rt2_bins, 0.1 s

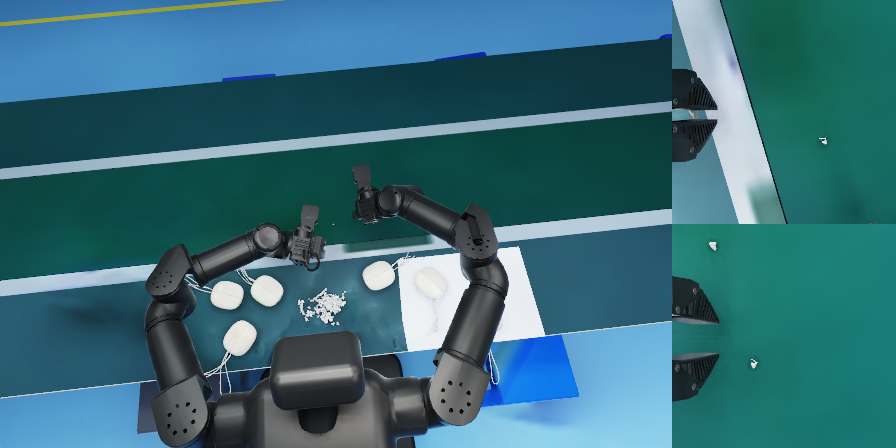R 564 -179 58, 28 1 -96, 7 -100 1, 28. L 441 0 62, 14 -4 -99, -28 -96 0, 9. Camera 51 -48 1270, 37 -2 -93, -11 -99 -2

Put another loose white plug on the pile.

0 134 126 127 129 127 127 188 118 126 127 129 131 128 255
